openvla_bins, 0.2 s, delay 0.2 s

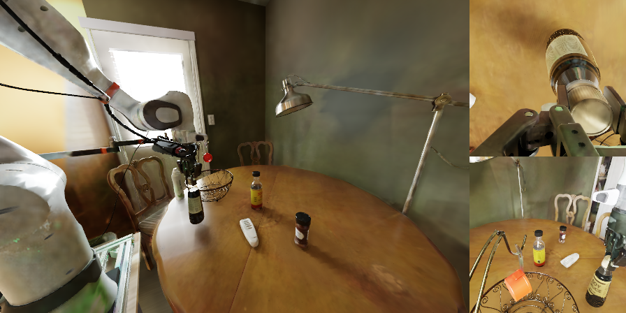R -185 107 560, 5 97 26, -81 -11 57, 34. Camera 466, -6 -96 -27

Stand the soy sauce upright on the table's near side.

128 131 129 129 129 128 0
